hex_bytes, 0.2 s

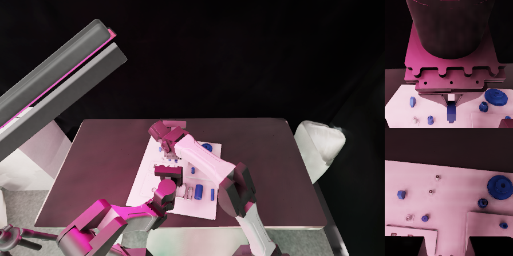R -76 753 475, 4 83 56, 100 0 -6, 9. L -86 773 431, 7 12 99, 100 2 -7, 40. Camera 882, -1 76 65, 100 1 0

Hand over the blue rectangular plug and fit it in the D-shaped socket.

800800800800800800FFF7FF7FA84180780380574D
